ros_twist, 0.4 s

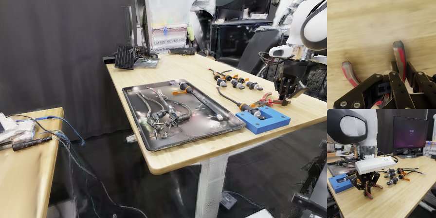R 376 -235 16, 0 0 -100, -87 49 0, 18. Camera 206 534 346, 66 -58 -48, -67 -74 -3

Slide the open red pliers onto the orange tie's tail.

twist: {linear: {x: -0.001, y: -0.001, z: 0.000}, angular: {x: 0.00, y: 0.00, z: 0.00}}
gripper: {position: 0.003}
